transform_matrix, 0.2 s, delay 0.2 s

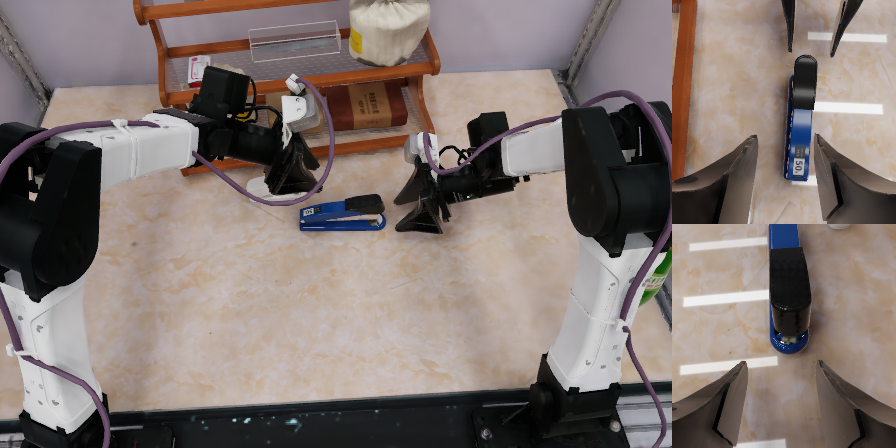R 362 -147 44, 8 91 -40, 99 -10 -2, 54. L 393 -5 120, 5 -91 -41, -100 -5 1, 45. Camera -128 -8 745, 56 -3 -83, -6 -100 0
right matrix: 0.063 0.995 0.082 0.362 0.396 -0.100 0.913 -0.147 0.916 -0.025 -0.400 0.044; gripper: 0.054
left matrix: 0.029 -0.999 0.045 0.393 -0.412 -0.053 -0.910 -0.005 0.911 0.007 -0.413 0.120; gripper: 0.045

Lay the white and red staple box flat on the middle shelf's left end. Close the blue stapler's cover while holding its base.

right matrix: 0.126 0.964 0.235 0.341 0.366 -0.265 0.892 -0.154 0.922 -0.026 -0.386 0.058
left matrix: 0.071 -0.995 0.076 0.354 -0.451 -0.100 -0.887 0.121 0.890 0.028 -0.456 0.133; gripper: 0.046
